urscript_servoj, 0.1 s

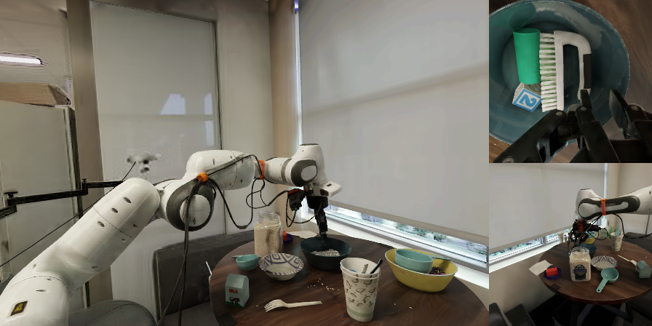R joints 6 47 0 -49 0 108 42, 816 89 94, 21 4 -98, 57 81 16, 26. Camera 167 -568 416, 45 89 -5, 89 -45 -4
servoj([0.1039, 0.8232, 0.0001, -0.8494, 0.0076, 1.8875, 0.7362])
rq_move(180)

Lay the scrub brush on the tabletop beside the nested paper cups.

servoj([0.1093, 0.7878, -0.0038, -0.9842, -0.0005, 1.9917, 0.7316])
